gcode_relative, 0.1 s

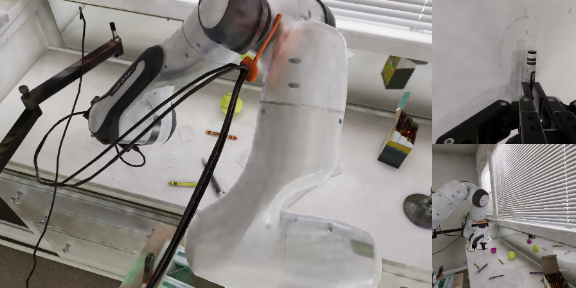R 303 570 23, 0 63 -77, -1 77 63, 8. Camera -219 -1 846, 56 24 -79, 40 -92 0

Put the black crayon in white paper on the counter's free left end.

G91 G1 X-0.3 Y0.0 Z0.1 A0.0 B0.1 C0.1 S22.9
